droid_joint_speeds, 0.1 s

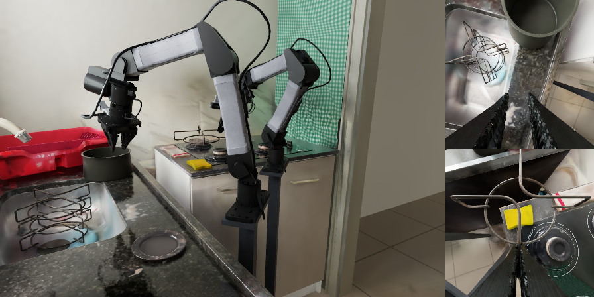R joints -29 62 44 -50 -30 -53, 242 -237 132, 52 28 -81, 49 -87 1, 5. L joints 8 101 86 -57 12 33, 393 224 148, 31 -16 -94, -46 -89 0, 33. Camera -186 922 348, 33 -91 -23, -94 -34 0

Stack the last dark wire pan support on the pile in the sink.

[1.40, 0.12, 0.12, 0.34, 0.46, 0.91, 1.00, -0.58, -0.62, -0.24, -0.38, -0.03, -0.13, 0.64]
